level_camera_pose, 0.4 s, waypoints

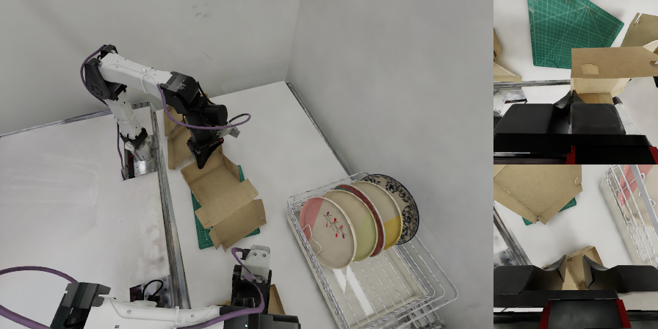R 12 667 60, 10 74 67, 99 -1 -14, 35. L -146 634 407, 17 95 -25, 54 -31 -78, 2. Camera 825, 0 84 54, 100 0 0
R503667265510574567599499486035 L463658352517595475554469422002

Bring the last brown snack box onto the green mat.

R503667265510574567599499485036 L468659337514594470540467414000
